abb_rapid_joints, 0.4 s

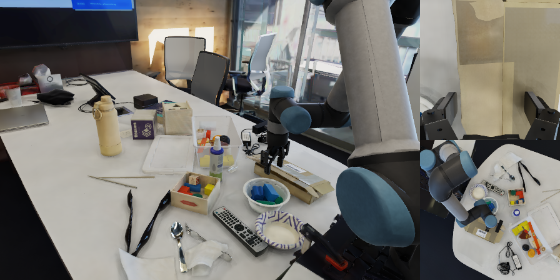R joints -216 -51 116 -156 -92 -34, 505 -218 78, -1 -4 -100, -4 -100 4, 65. Camera 34 550 618, 65 -61 -45, -67 -74 3
MoveAbsJ [-216.5,-51.1,116.1,-155.9,-92.3,-34.1], vmax, fine, tool0;
g_MoveTo 64.7;

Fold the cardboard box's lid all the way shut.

MoveAbsJ [-224.8,-48.2,108.1,-135.0,-74.0,-44.0], vmax, fine, tool0;
g_MoveTo 65.3;
